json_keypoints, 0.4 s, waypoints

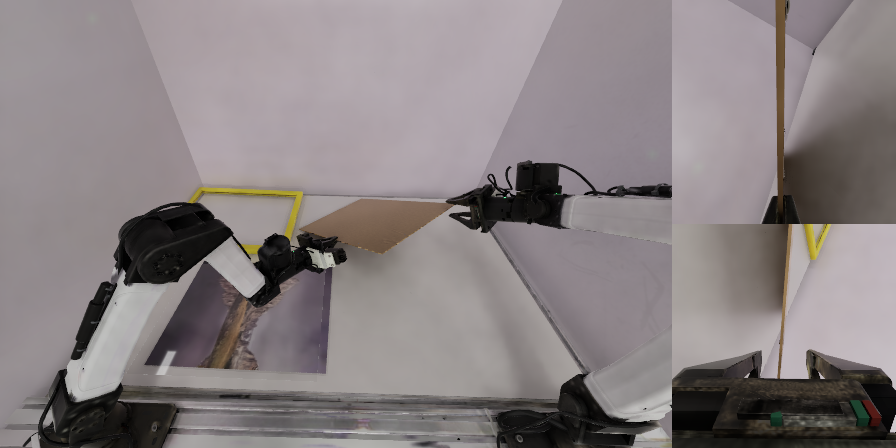R 444 -304 194, 65 59 -49, 32 37 87, 38. L 408 13 99, 67 -75 -2, -35 -29 -89, 2. Camera -89 6 590, 76 0 -66, 2 -100 1
{"right": {"points": [366.4, -374.2, 251.9, 434.7, -314.3, 168.4, 453.1, -292.9, 218.8]}, "left": {"points": [328.6, 103.0, 101.4, 404.7, 10.3, 89.6, 412.3, 16.7, 109.4]}}

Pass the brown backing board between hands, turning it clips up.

{"right": {"points": [365.9, -373.9, 251.2, 432.3, -312.5, 166.9, 453.6, -292.8, 219.2]}, "left": {"points": [325.4, 100.4, 102.4, 401.4, 7.6, 91.1, 408.5, 13.5, 108.8]}}
